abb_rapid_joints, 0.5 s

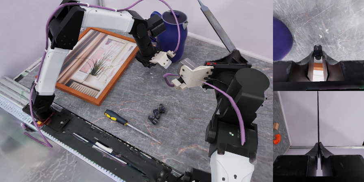R joints 11 33 40 -6 -14 -90, 275 -240 350, 90 43 0, 0 -1 100, 4. L joints -31 123 98 -47 7 69, 412 67 52, 19 -27 -94, -96 16 -24, 19. Camera -205 -227 716, 54 31 -78, 50 -87 0
T_ROB_R: MoveAbsJ [11.4,33.4,39.8,-6.5,-13.9,-89.6], vmax, fine, tool0;
T_ROB_R: g_MoveTo 3.8;
T_ROB_L: MoveAbsJ [-31.3,122.6,97.6,-47.0,7.2,68.8], vmax, fine, tool0;
T_ROB_L: g_MoveTo 18.8;

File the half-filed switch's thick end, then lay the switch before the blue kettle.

T_ROB_R: g_MoveTo 0.0;
T_ROB_L: MoveAbsJ [-31.3,122.0,97.2,-47.0,6.8,68.6], vmax, fine, tool0;
T_ROB_L: g_MoveTo 0.0;
